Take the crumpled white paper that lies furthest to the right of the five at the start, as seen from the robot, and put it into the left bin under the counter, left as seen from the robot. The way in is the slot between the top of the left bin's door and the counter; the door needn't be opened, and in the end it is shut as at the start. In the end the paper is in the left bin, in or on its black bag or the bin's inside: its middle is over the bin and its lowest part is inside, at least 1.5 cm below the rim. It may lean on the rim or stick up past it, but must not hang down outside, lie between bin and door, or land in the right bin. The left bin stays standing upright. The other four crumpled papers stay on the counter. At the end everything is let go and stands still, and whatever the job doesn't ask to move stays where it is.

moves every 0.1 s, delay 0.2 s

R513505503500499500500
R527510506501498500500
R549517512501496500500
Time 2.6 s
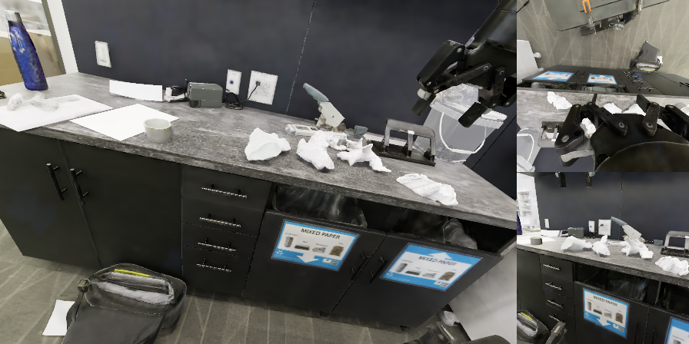C532 R582522343497599517400497500088e594431214

R567524517502495500500
R580530521503494500500
R585534523504493499500
R587536525504492499500
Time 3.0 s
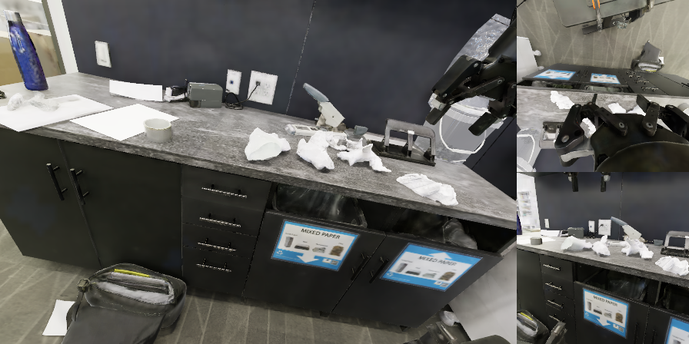C532 R598527346495598518400495497088e596430219

R586536527504492499500
R585535530505492500500
R585535534506492500500
R583536536507491500500
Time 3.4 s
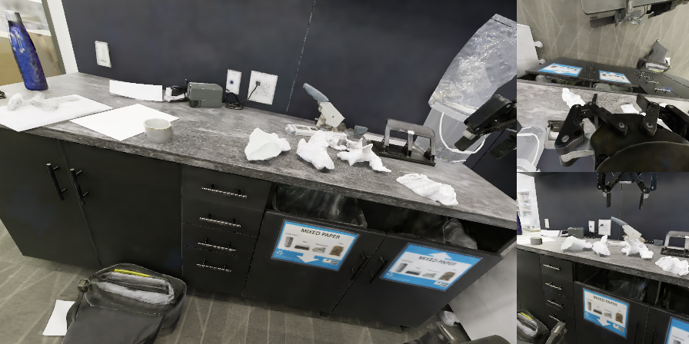C532 R620537351493597521401495491088e599429229

R581538538508491499500
R577539540509491499500
R575541541509492498500
R573545544512491498500
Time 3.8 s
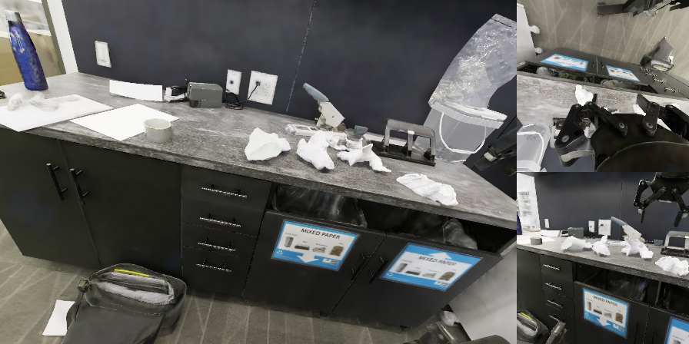C532 R646548359487595530402492483088e601431251

R572549545514491500500
R559551545517491502500
R547551545519491503500
R529542541518492503500
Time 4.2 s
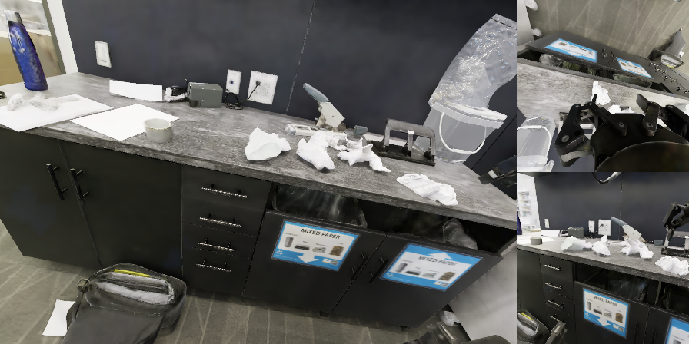C532 R663559367485590540403494477088e603438271

R516533536517493503500
R508517527512495502500
R505505519508497501500
R504496513505498500500
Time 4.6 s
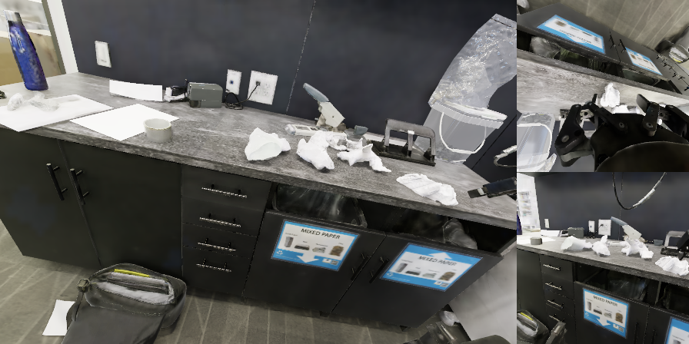C532 R671575377478581554405495469088e611449286

R502493510504498500500
R502493508504499501500
R502495506503499501500
R502496504
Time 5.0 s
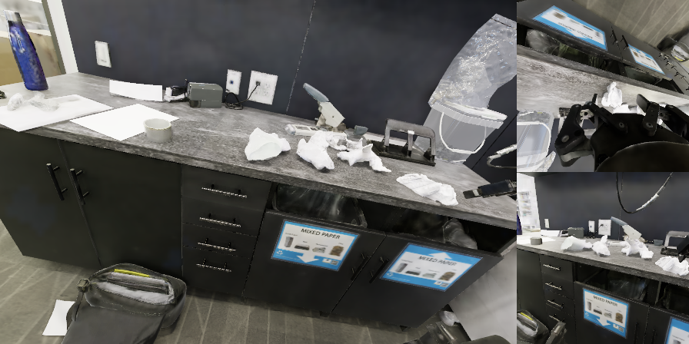C532 R672575379477580555405495468088e612451288

R501498502
hold
hold
hold
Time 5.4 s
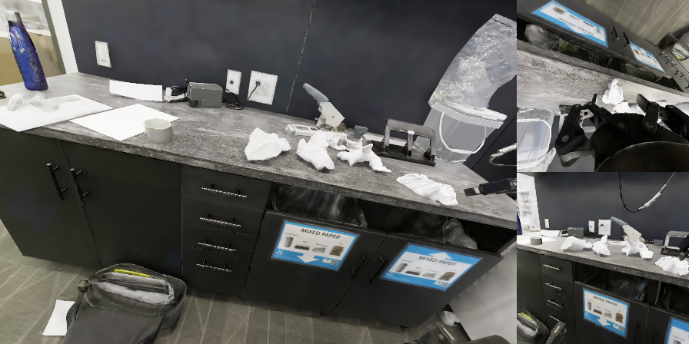C532 R672574380477579557406495468088e613451287

hold
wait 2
R497508507
R492516514
R489525521
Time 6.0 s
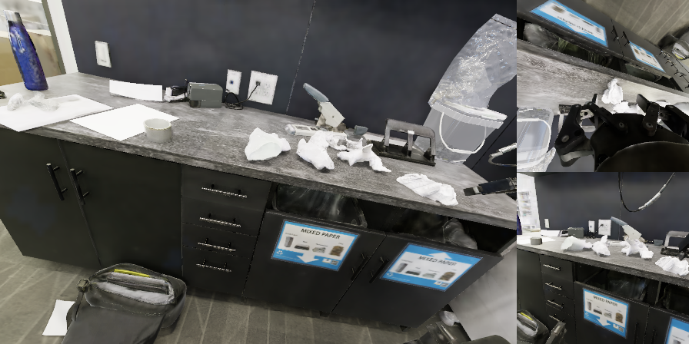C532 R672574380476579557406495467088e613452288

R489533525
R494533524
R497531521499501497500
R501524517499501497500
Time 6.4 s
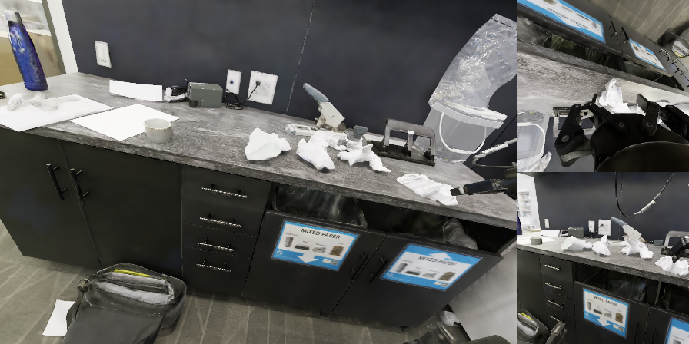C532 R667581386474578557406493467088e613455292

R502519514499501497500
R504511510499501497465
R505506506500501497465
R505502503500501497467
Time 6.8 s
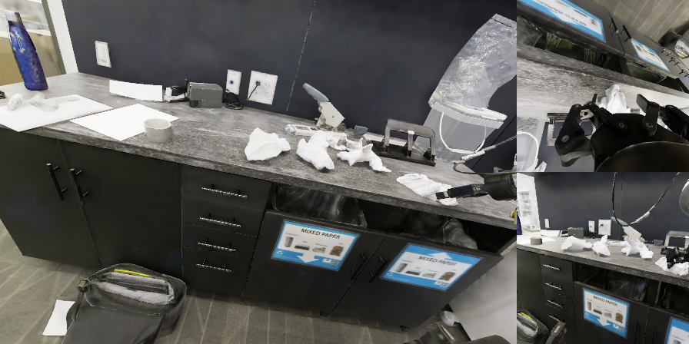C532 R665587390474578557406493466086e614460296

R505501502500501497477
R505501501499501497486
R504501501499501498495
R503501500
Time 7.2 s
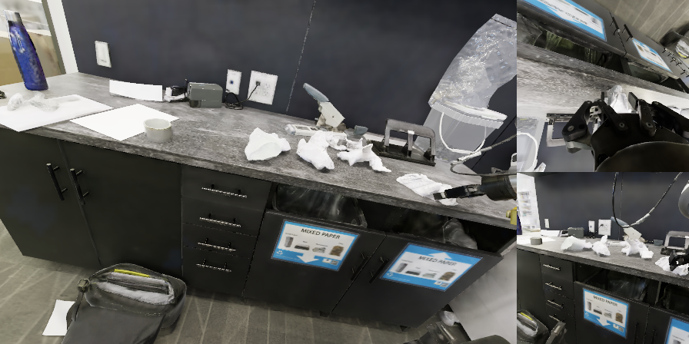C532 R666588391475578557406494467053e614461297

hold
hold
hold
hold
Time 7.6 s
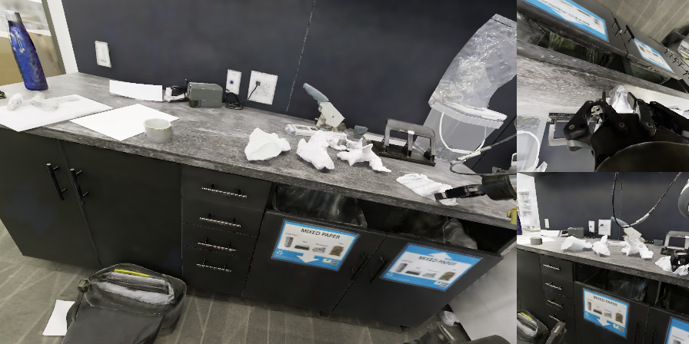C532 R667588391476579557406495467053e614461297

hold
hold
R499500500500500500460
R499500500500500500460
R499500500500500500460
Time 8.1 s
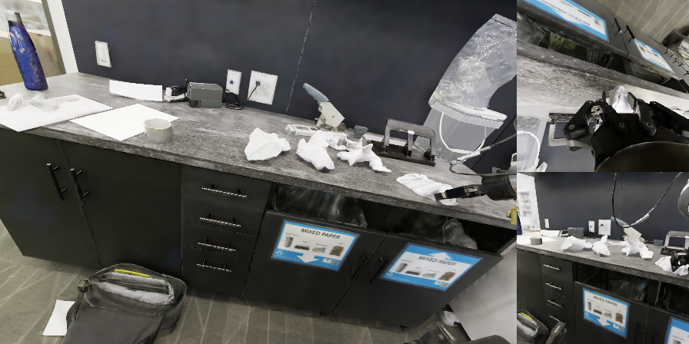C532 R667588391476579557406495467052e614461297

R500500500500500500460
R500500500500500500468
R500500499500500500472
R500500500500500500472
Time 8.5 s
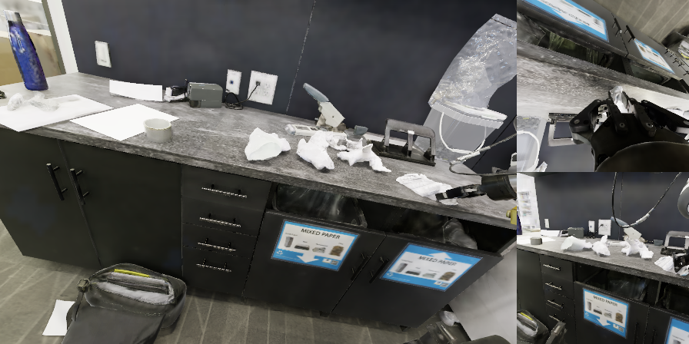C532 R667588391476579557406495467028e614461297

R500500500500500500472
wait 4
R500487496
R499474493
R498462484
R496453474
R494462473
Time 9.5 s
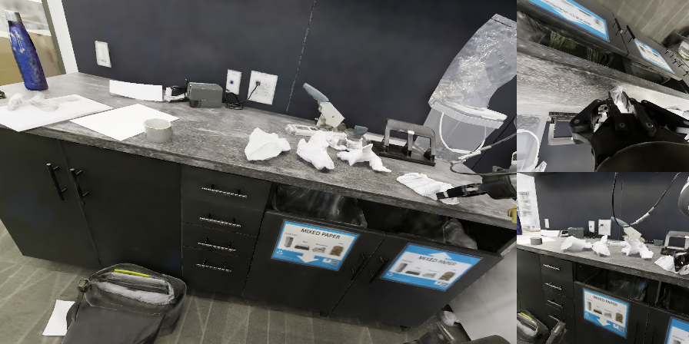C532 R668585392477579557406496466028e614459295

R491474477
R490486482
R490494486
R491496488
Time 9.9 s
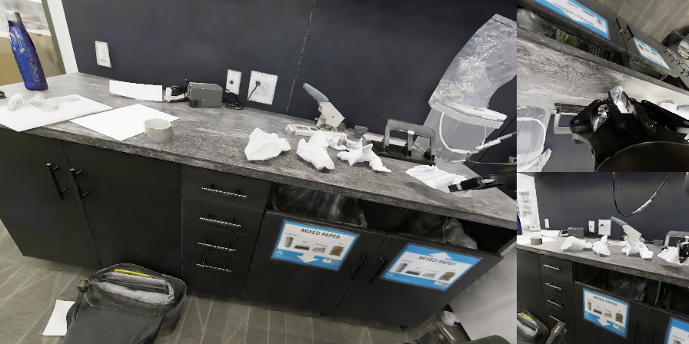C532 R668576388478578558406497467028e613454291

R492496489
R494494492
R496493494
R498495497
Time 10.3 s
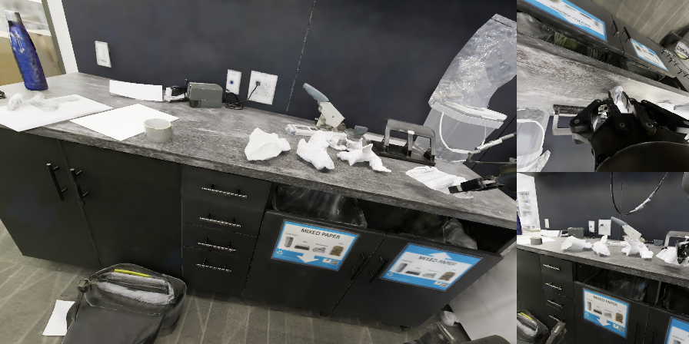C532 R667577386477579557406496467028e612453290

R499497499
hold
hold
R500502501
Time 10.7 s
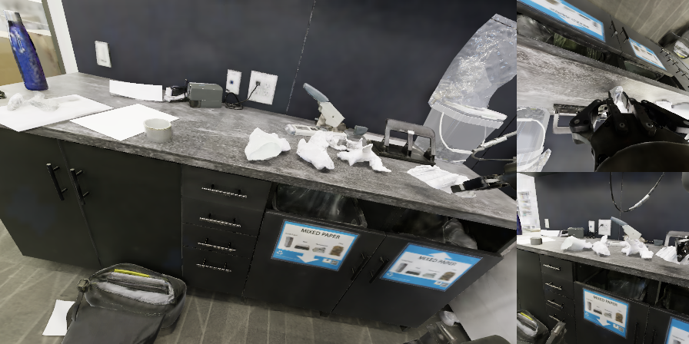C532 R666575385477579557405496468028e611451289

R501502501
R501502501
R501502501
R502502501
R502502501
R502502501
R495494491
R488486481501499502490
R468480466503498504490
R450473455505498505490
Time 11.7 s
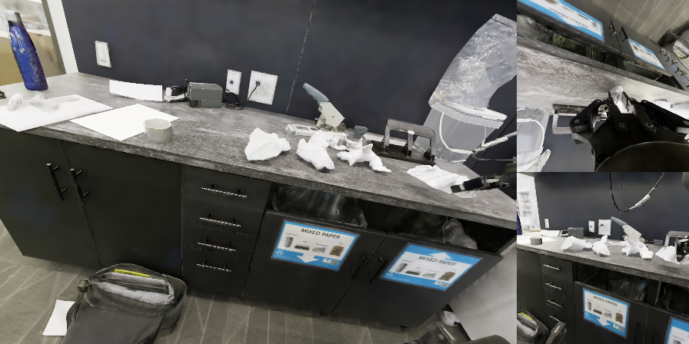C532 R666575383476579557406495467027e611449287

R430483451506497505490
R416493453507497505490
R412513455506495504490
R415529457503494502490
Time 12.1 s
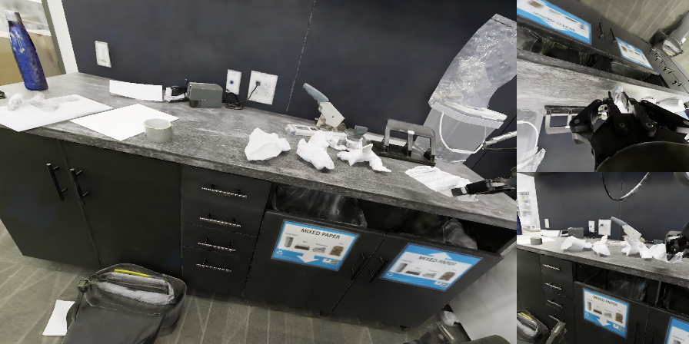C532 R654572374470576558407490466027e608444280

R425544458501493499490
R434554461500493498490
R446565468499495497490
R455575475499498497490
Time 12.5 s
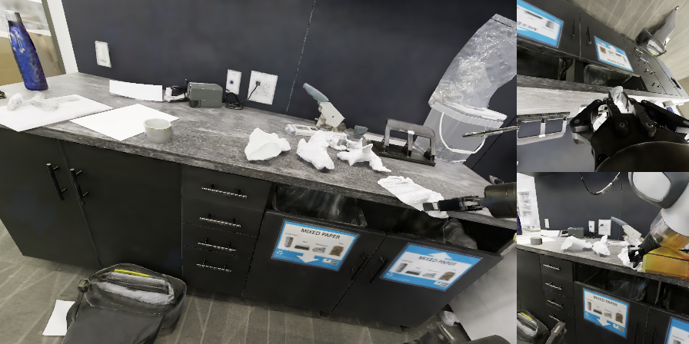C532 R627581361462572558410485459027e604441277

R469585493501507499490
R479592509502514501490
R492585538505521501490
R501578561506525500490
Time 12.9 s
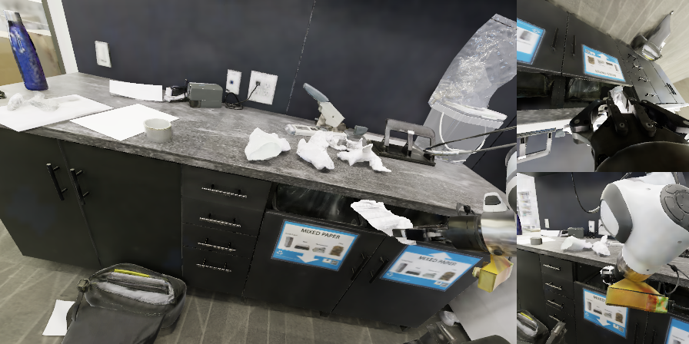C532 R612601354462572558409483461027e603448287

R504557580508523498490e476567553
R503541590509520497490e467560543
R501527588511514497490
R501519584512511498490
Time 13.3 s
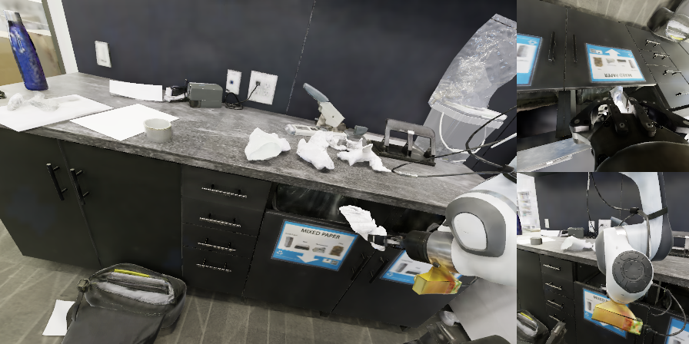C532 R611620369476566571403483483027e601465303

R505517573513508500490e479549523
R509518565514507501490e485550521
R508521557512505501490
R505524552510503501490
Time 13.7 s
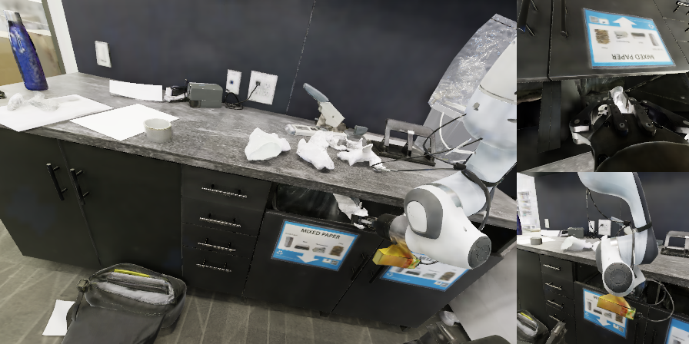C532 R610623396484554583402485491027e594479311

R504523544507503501490
R504521537505503500490
R504516524503503500540
R503513514502502500540
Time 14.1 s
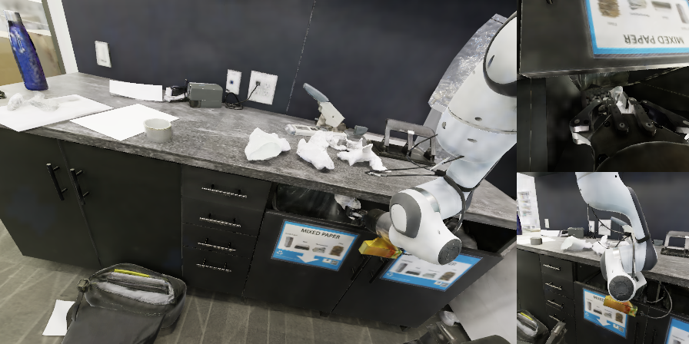C532 R610626408484547587402484491027e592488315

R503510507500502500540
R503508503500503500540
R503506502500503500540
R503506501500503500536
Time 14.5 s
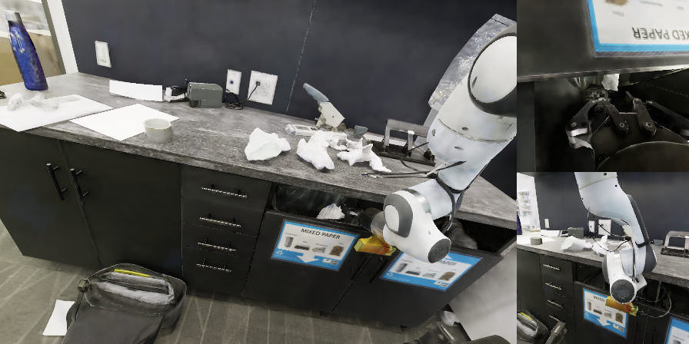C532 R610628412484545588402485490052e592493316

R502506501499502500528
R501505500499501500519
R500503500499501500511
hold
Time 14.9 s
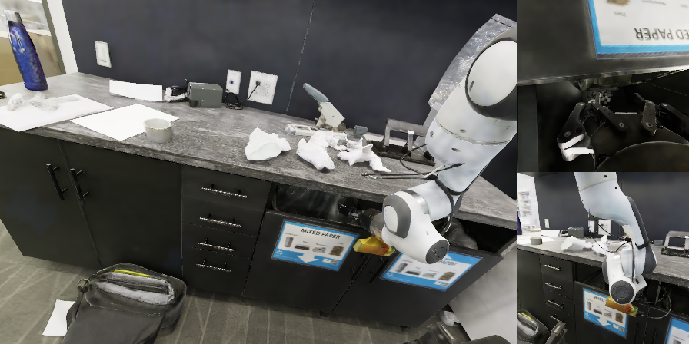C532 R611630413486544589402485492086e592494316

hold
hold
hold
hold
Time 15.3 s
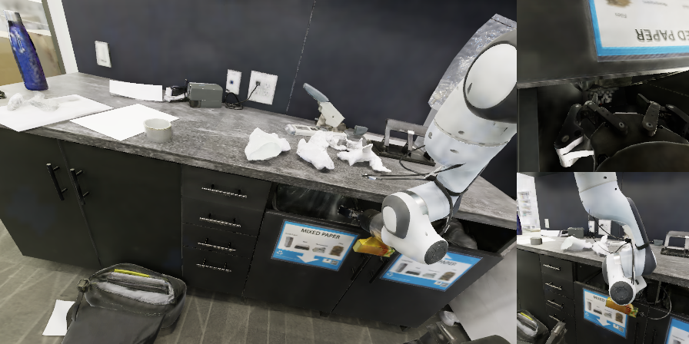C532 R611630413486544589401485493088e592495316

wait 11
R501495487
R501491475
R502484452498500500500
R502476434498500501500
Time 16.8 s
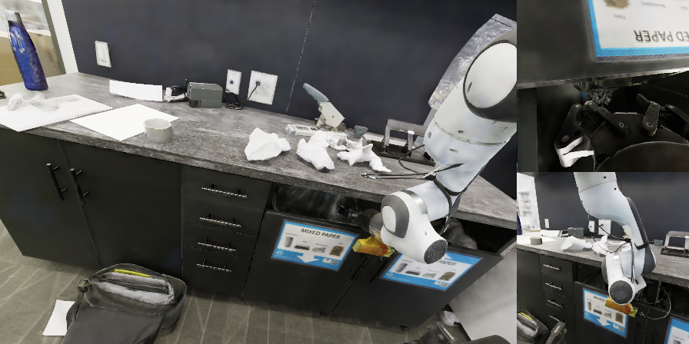C532 R611630411487546588401484493088e592493316

R502470422497500501500
R503465416497499500500e493445480
R501466425498499500500e490451481
R499468436
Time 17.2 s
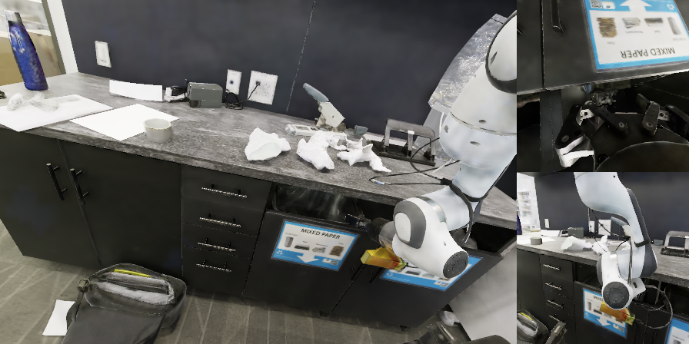C532 R612628396488550586402482497088e592485314

R495475458
R494482476501496500500
R496487489502496499500
R497490495502496499500
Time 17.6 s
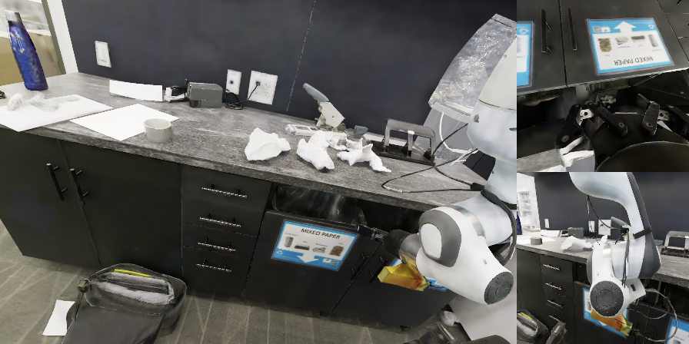C532 R613622379489552585402481499088e591475310

R498491497502496499500
R498492497502496499500
R499493498502497499500
R499495498
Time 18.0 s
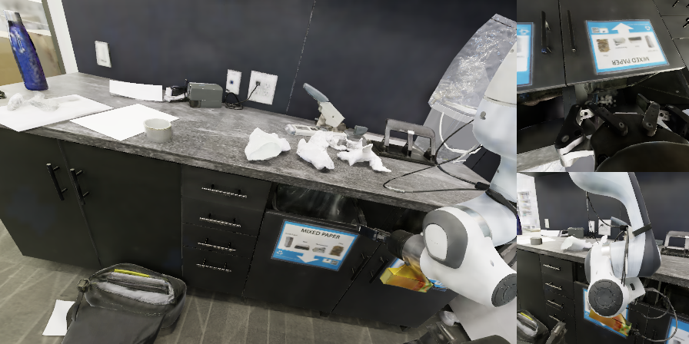C532 R612621378488552584402481498088e591474309

R499498499
hold
hold
hold
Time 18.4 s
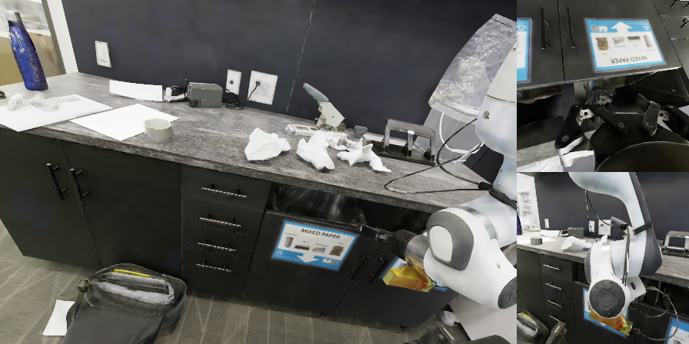C532 R612619377486551585402481495088e590473309

hold
hold
hold
hold
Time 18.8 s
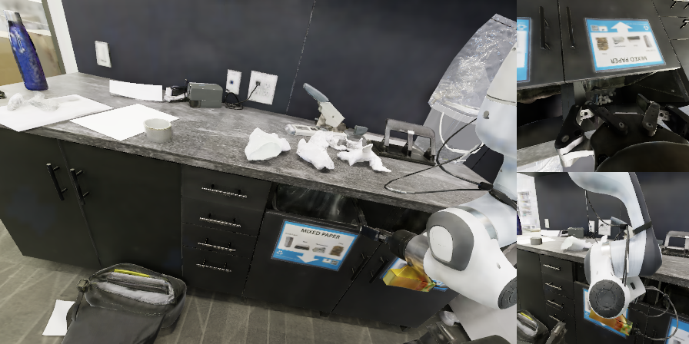C532 R612619377486551585402481495088e590473309

hold
hold
hold
hold
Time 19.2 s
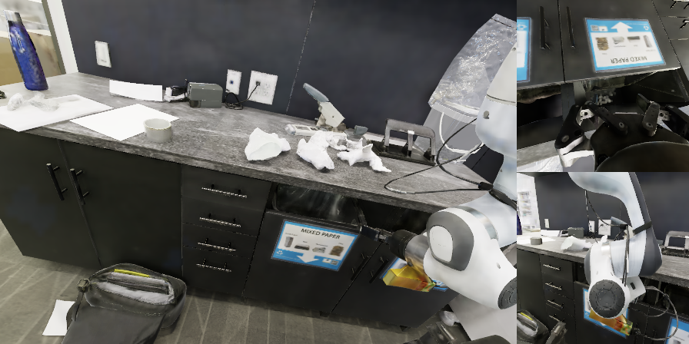C532 R612619377486551585402481495088e590473309

hold
hold
hold
hold
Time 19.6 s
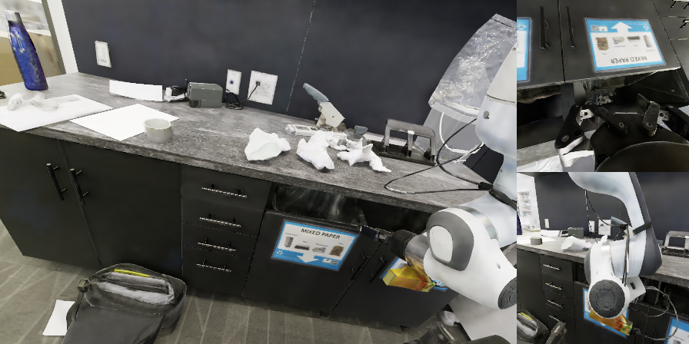C532 R612619377486551585402481495088e590473309

done
